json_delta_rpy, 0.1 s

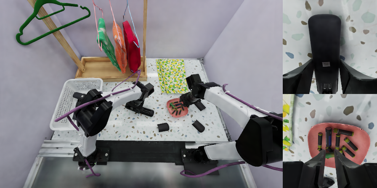R 309 -249 66, 21 -16 -96, -93 -34 -15, 16. L 281 54 21, 7 28 -96, 95 -31 -2, 50. Camera 29 26 703, 47 0 -88, 1 -100 0

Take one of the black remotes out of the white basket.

{"right": {"grip": 0.18}, "left": {"position": {"x": 0.4, "y": -0.4, "z": -0.9}, "grip": 0.08}}
